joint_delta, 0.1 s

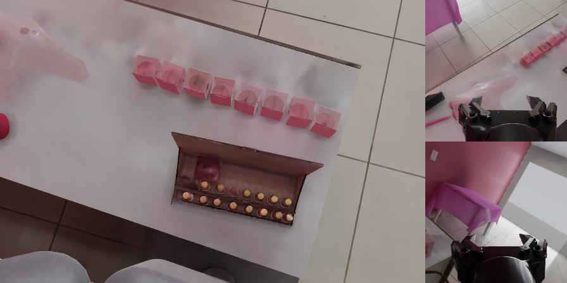R joints -105 55 73 138 23 -11 -29, 413 -275 203, 91 39 -14, 41 -77 48, 88. L joints 27 51 16 -97 -76 20 71, 291 519 297, 43 -27 -86, -56 -83 -2, 88. Camera 146 36 850, 20 9 -98, 31 -95 -2

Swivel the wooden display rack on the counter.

R499473506507456552484500 L505517492470495492491500
